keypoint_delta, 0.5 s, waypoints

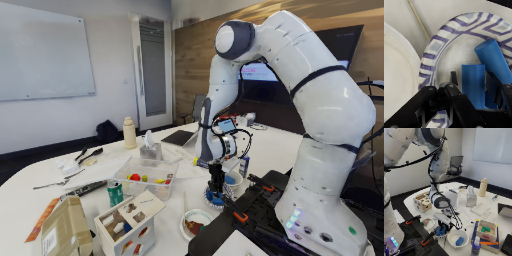R 156 573 629, 17 96 -21, -61 -7 -79, 42. Camera 610, 1 34 94, 100 -3 0

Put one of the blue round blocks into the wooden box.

R500498500468498468519503533
